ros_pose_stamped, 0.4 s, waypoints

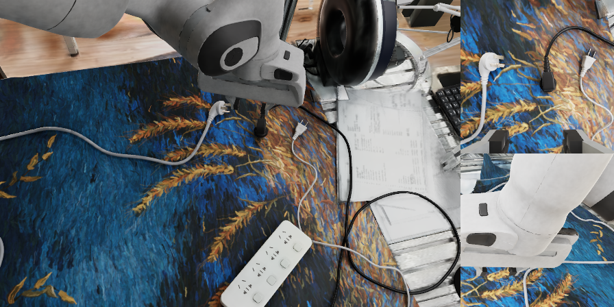R 675 148 142, 4 -17 -99, 89 -44 11, 45. Camera 481 -280 820, 17 43 -88, 97 -23 8
pose: {position: {x: 0.6749, y: 0.1482, z: 0.1420}, orientation: {x: 0.848, y: 0.523, z: -0.026, w: 0.082}}
gripper: {position: 0.0451}

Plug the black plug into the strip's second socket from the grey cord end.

pose: {position: {x: 0.7082, y: 0.1603, z: 0.1151}, orientation: {x: 0.838, y: 0.538, z: -0.036, w: 0.086}}
gripper: {position: 0.0471}
